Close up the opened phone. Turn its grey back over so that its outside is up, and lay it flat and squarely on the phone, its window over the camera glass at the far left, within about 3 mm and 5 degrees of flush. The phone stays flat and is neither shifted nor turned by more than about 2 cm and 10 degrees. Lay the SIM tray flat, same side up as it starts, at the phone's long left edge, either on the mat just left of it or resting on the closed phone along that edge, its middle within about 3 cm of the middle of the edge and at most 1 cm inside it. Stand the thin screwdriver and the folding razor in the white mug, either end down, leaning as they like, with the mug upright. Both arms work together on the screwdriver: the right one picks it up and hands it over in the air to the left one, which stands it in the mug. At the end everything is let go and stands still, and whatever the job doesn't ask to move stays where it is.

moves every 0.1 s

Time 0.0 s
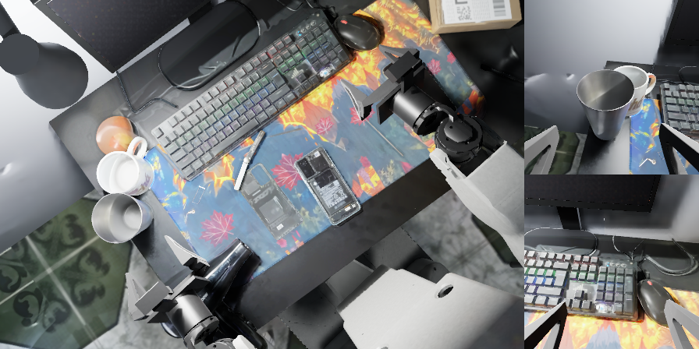C586 R548688311441539570575496566089e648674188 L453683227438535570574498567089e564674113

L509504509497507500460
L518509519494514499460
L523512523492518499460
L520510522492518500475
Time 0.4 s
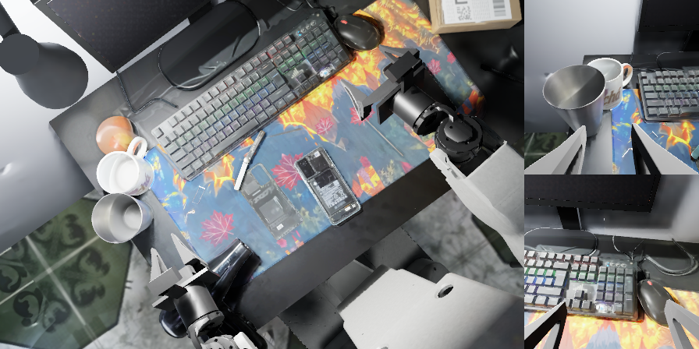C586 R548688311441539570575496566089e648674188 L460686233452540578585500553036e557674108

L519511522492518500490
L518512522492517500500
L518512522492517500500
L518511522493517500500
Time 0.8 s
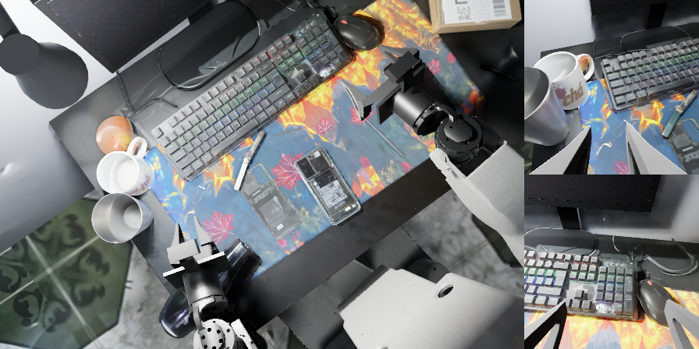C586 R548688311441539570575496566089e648674188 L470690242473549583595503530031e542675105

L518510522493517500500
L517511522492517501500
L517510523492518501500
L515509523493517501500
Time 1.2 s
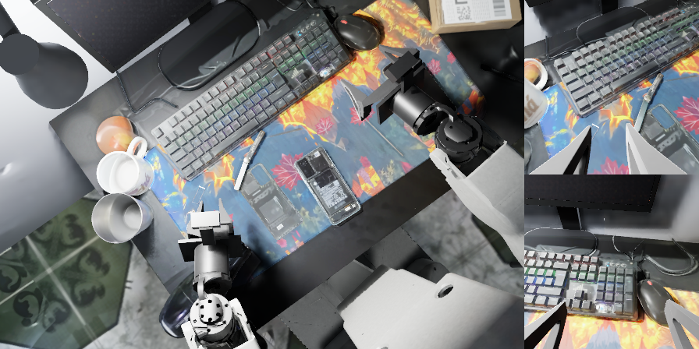C586 R548688311441539570575496566089e648674188 L480695250495558582600504504031e525675107

L513510522493517501500
L515511523492517500500
L513512521493516500500
L508509519495513501500
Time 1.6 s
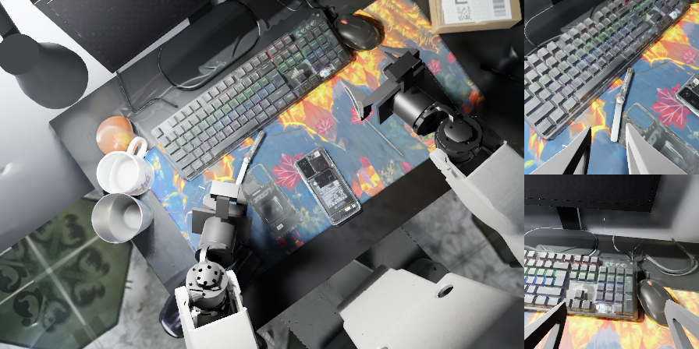C586 R548688311441539570575496566089e648674188 L488699258514565574598501480031e510675113

L505508514496510501500
L502510510497507501500
L500511507498505501500
L500512504498504501500
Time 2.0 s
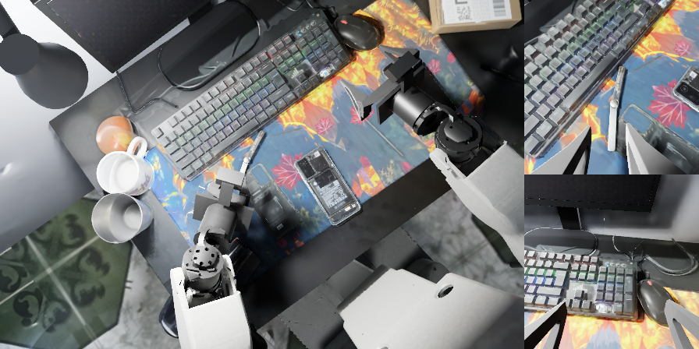C586 R548688311441539570575496566089e648674188 L490703261521568570596501471031e503674117

L501510503498503500500
L500508504499503500500
L500508504499503501500
L500508504499503501500
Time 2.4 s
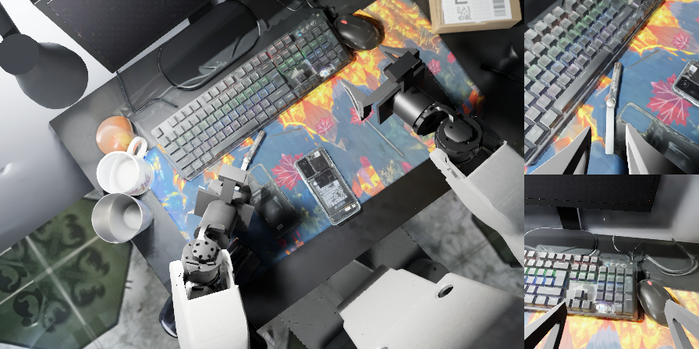C586 R548688311441539570575496566089e648674188 L491706262524570568594500467031e501674119

L500508503499502500500
L499505503
L499502502
L501500502
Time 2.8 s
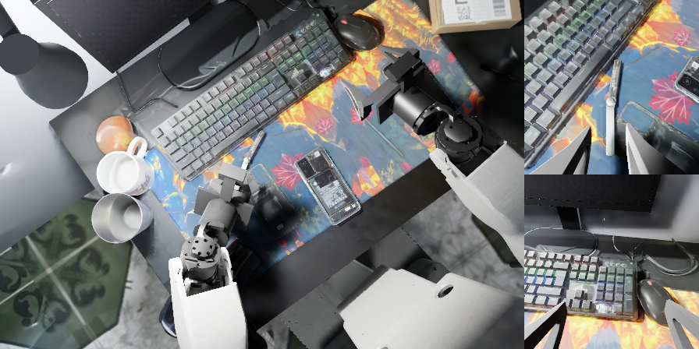C586 R548688311441539570575496566089e648674188 L491708262525570567594500466031e500674120

L501500502
L500500502
L500501502
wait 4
L501508500
L502514500
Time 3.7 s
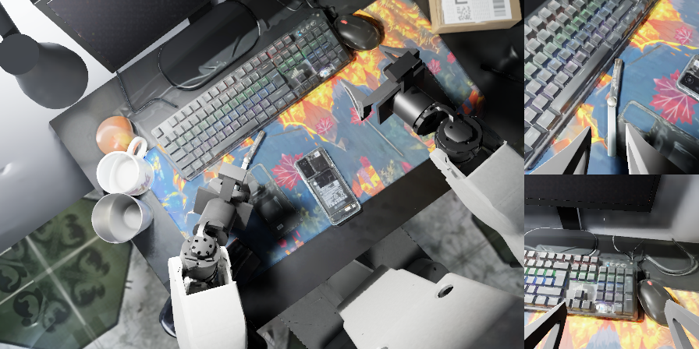C586 R548688311441539570575496566089e648674188 L490710262525570567594500465031e500674120

L502517499
L503514500
L503511500
L503510500
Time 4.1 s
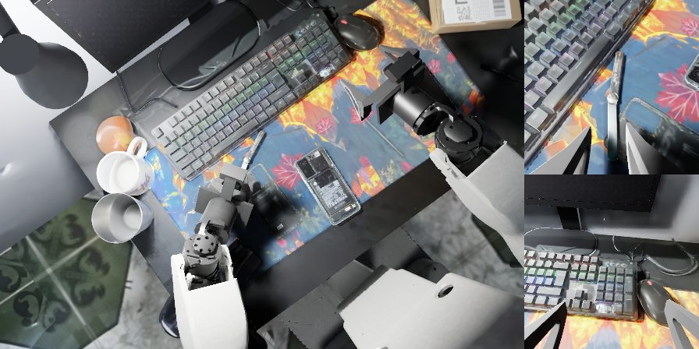C586 R548688311441539570575496566089e648674188 L491714263525570567594501465031e501674120

L503510499
L502509499
L502509499
L502508499
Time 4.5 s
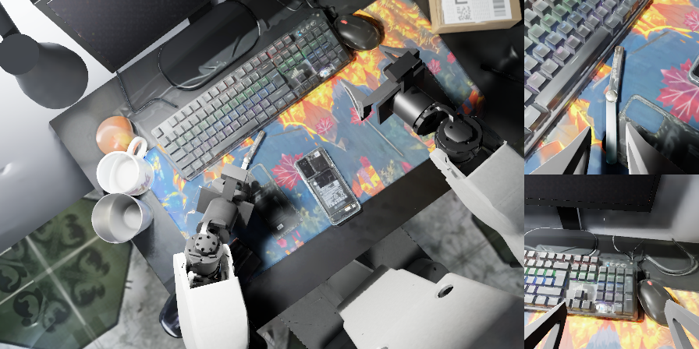C586 R548688311441539570575496566089e648674188 L491717263525570567594501465031e501675121

L502505499
L502502499
L502501499
L502501500
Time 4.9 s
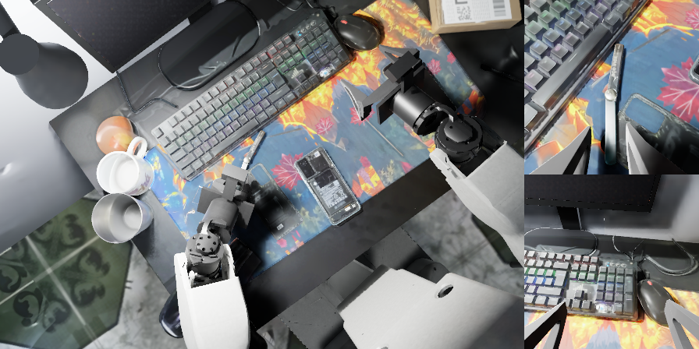C586 R548688311441539570575496566089e648674188 L491718263525570567594500465031e502675121

L502501500
hold
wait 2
L500503500
L500506500
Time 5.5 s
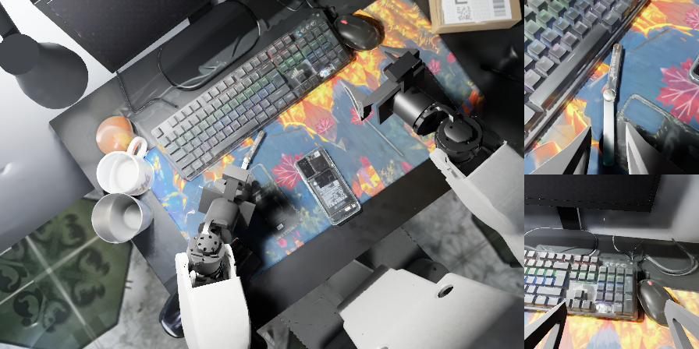C586 R548688311441539570575496566089e648674188 L491718263524570567594500465031e502675121

L500508500
L500509500
L500509500
L500508500
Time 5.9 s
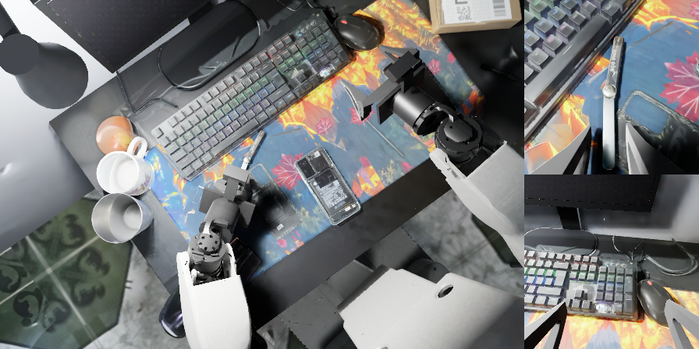C586 R548688311441539570575496566089e648674188 L491721263524570567594500465031e503675121

L500504500500500500469
L500501500500500500469
L500500500500500500483
L500500500500500500490
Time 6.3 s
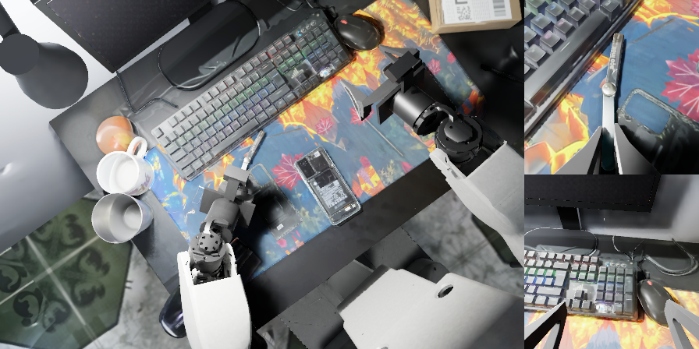C586 R548688311441539570575496566089e648674188 L491722263524570567594500465010e502675121

L500500500500500500490
L500500500500500500490
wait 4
L498481500498502501490
L496462500497504501490
L491457502494509503490
L480461504492513507490
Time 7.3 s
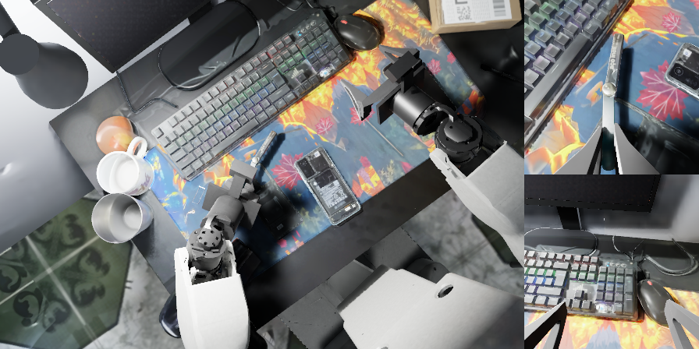C586 R548688311441539570575496566089e648674188 L494713262531575559590497456010e496673123

L470467504489514509490
L468468503489514509490e439472526
L467468503489515510490e439468528
L466468503488517511490e440465531
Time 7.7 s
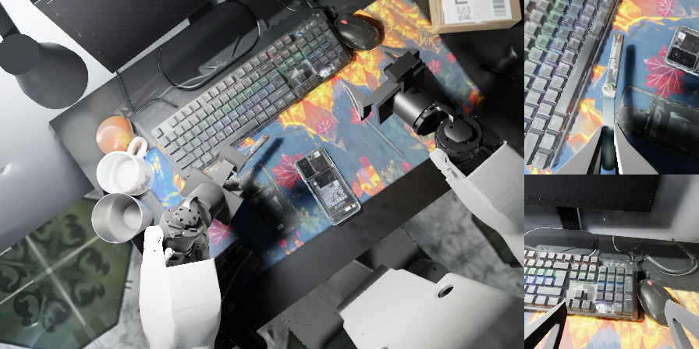C586 R548688311441539570575496566089e648674188 L488704263532584544581499442010e478665131

L463468503488517512490e441461533
L459466503488518513490e443458535
L457463504487519514490e445455536
L456462503487520515490e448453537
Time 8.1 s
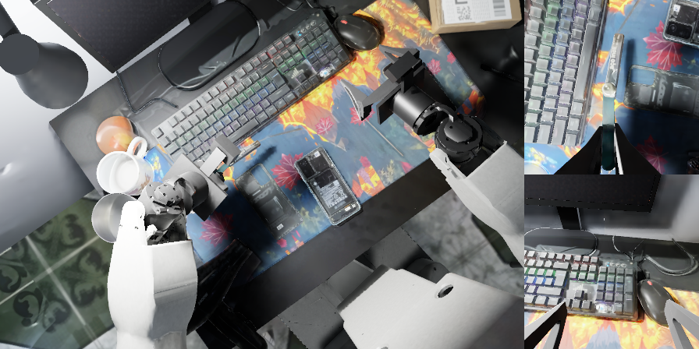C586 R548688311441539570575496566089e648674188 L481698263530591528571499429010e464656139

L454460504488521517490e450451537
L452459504488522518490e452448537
L450459504488522519490e454446536
L448459503488523520490e456444534
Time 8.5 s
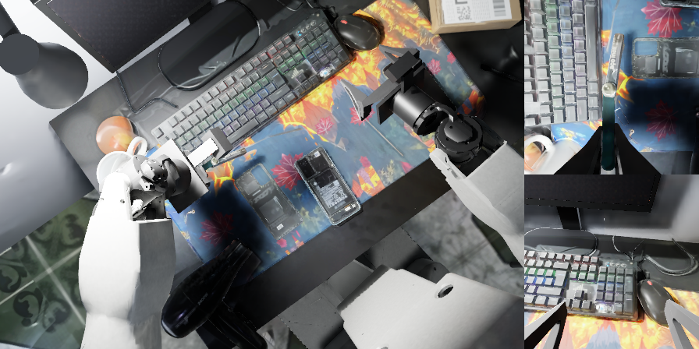C586 R548688311441539570575496566089e648674188 L473691263522597515556500417010e454645147

L447459503489523521490e459442532
L445459503490523522490e462441529
L444460504491523522490e465441526
L443460504492523522490e468443523
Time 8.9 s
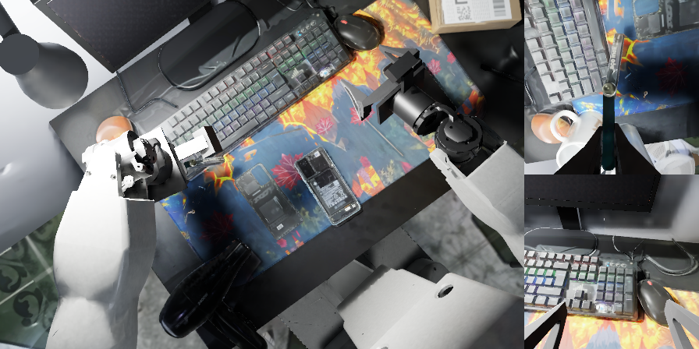C586 R548688311441539570575496566089e648674188 L463684264508600504538501407010e446633154

L442462504493523523490e471445519
L443463504494523523490e475448515
L445465504495522522490e478452510
L448468504497520520490e482457506
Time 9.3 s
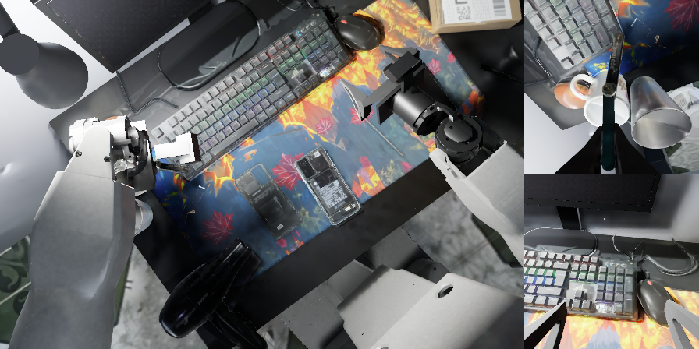C586 R548688311441539570575496566089e648674188 L449676265485599498513500401010e439621159

L463475504499513514490e487467503
L471479504500508510490
L477485503501507509490
L480489501500508508490
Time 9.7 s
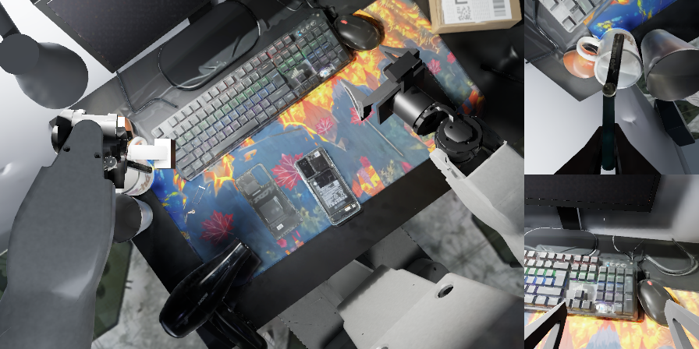C586 R548688311441539570575496566089e648674188 L438670266471596501499501400010e436612159

L487494498500505505490e494483497
L489494500500504504490e494482498
L487490503501504504490
L488491503502504504490
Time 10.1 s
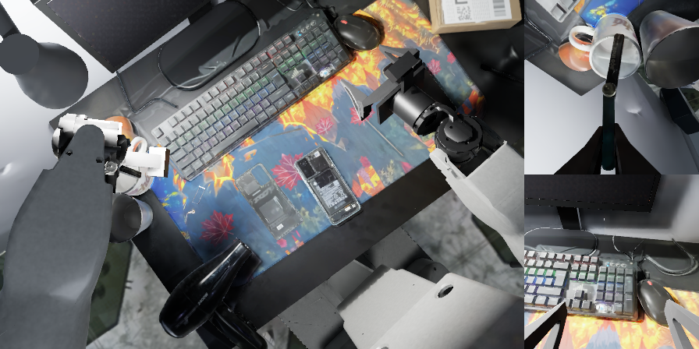C586 R548688311441539570575496566089e648674188 L435670266466594503492500400010e434608159

L488495501501503504490
L489497499500503504490
L490497500500503504490e497490498
L492496500501503503490e497490498
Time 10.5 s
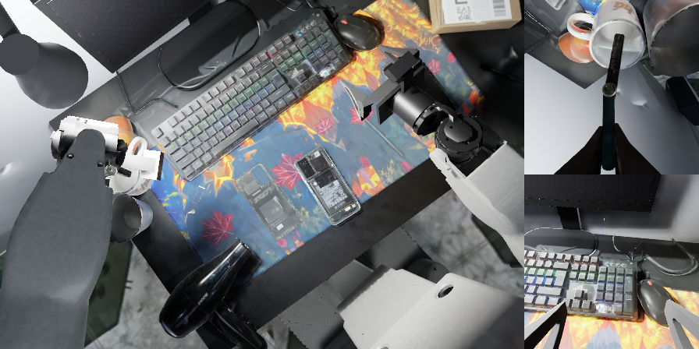C586 R548688311441539570575496566089e648674188 L432671266461592505487500401010e434606158

L493493500
L495494500
L497495501
L498496501
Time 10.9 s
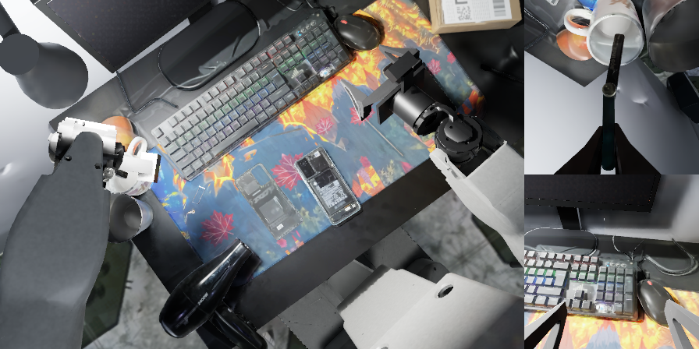C586 R548688311441539570575496566089e648674188 L431670266461592505486500401010e433605157

L498497500
L498497501
L498497500
hold
hold
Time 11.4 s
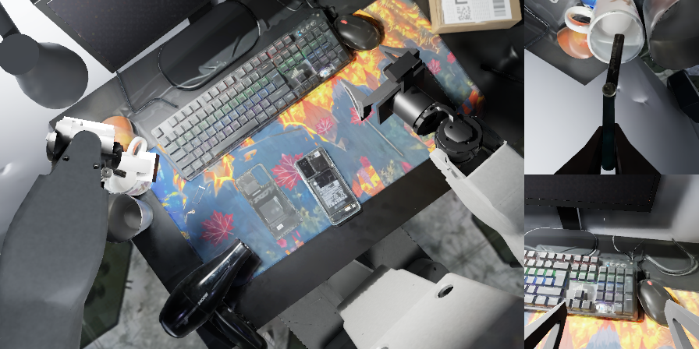C586 R548688311441539570575496566089e648674188 L430669266460592505486500401010e433605157

hold
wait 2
L500515500
L500530500500500499490
L500530500
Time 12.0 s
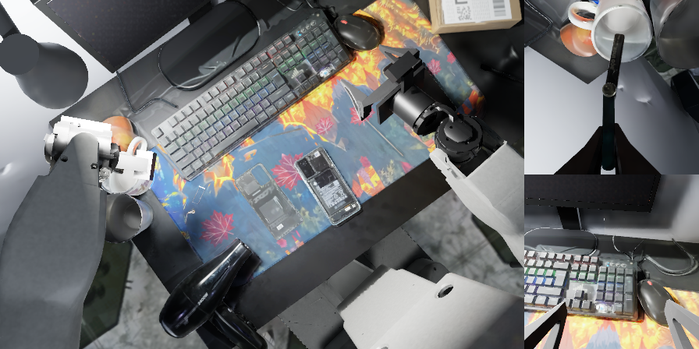C586 R548688311441539570575496566089e648674188 L428673267460591507487502401010e434606157

L501537495
L502535499
L503532501e508522502
L501520500e506518501
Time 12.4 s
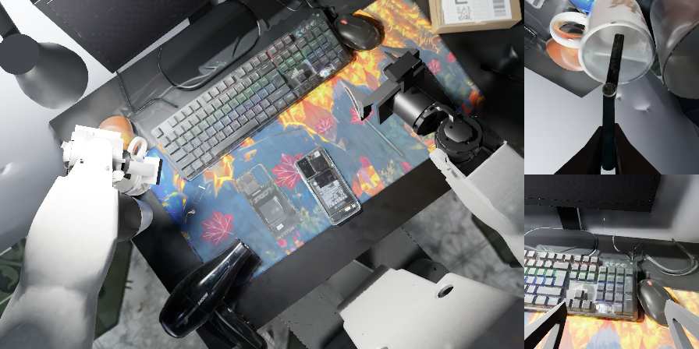C586 R548688311441539570575496566089e648674188 L428684266460592507487501401010e435612157

L503519498
L502519497
L501517500
L501515500
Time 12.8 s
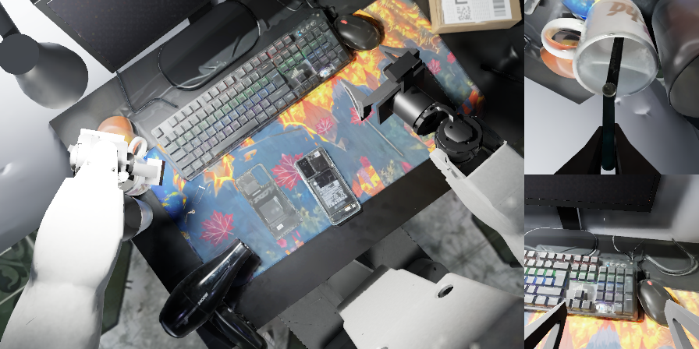C586 R548688311441539570575496566089e648674188 L428689266461592506487501401010e437615157

L502513500
L502512499e505511500
L502512499e505511500
L503515497
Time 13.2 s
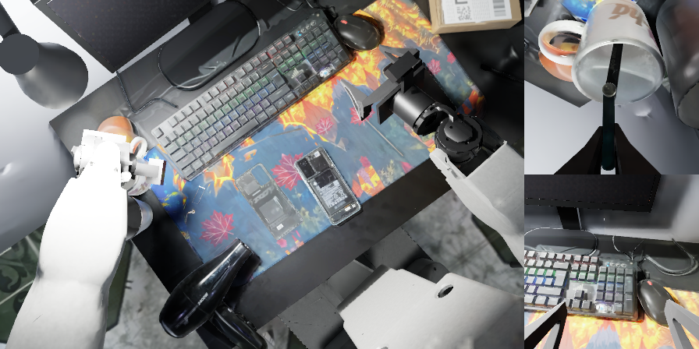C586 R548688311441539570575496566089e648674188 L428692266461592506487501401010e438618157

L502512499
L501507500500500500523
L502505500499500500523
L502504500499500500519
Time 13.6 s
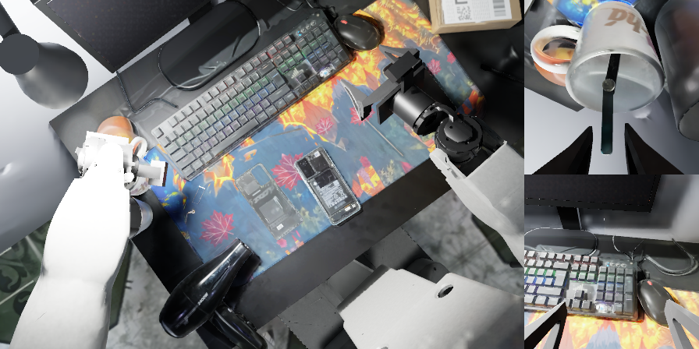C586 R548688311441539570575496566089e648674188 L428694266461592506487501401030e438618158

L501503500
L501503500
L501502499
L501502499
L501502500
hold
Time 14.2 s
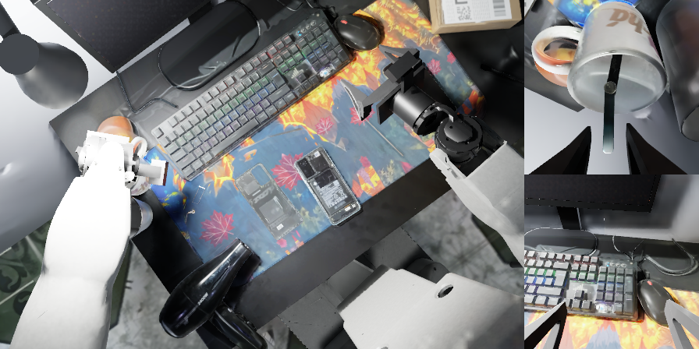C586 R548688311441539570575496566089e648674188 L428695266461592506487501401031e438619158

hold
hold
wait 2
L510480498500502499500
L520461496499504498500
